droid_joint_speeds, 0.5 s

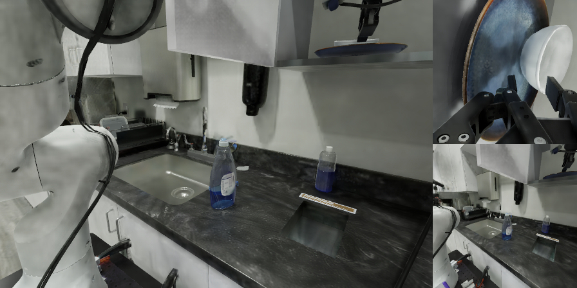R joints 72 -36 -91 -82 -1 130 45, 610 -425 693, 83 11 -55, 55 8 83, 40. Camera -118 -450 558, 80 53 -27, 56 -83 1

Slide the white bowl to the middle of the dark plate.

[0.24, -0.02, -0.16, 0.09, -0.02, 0.06, 0.03, 0.55]
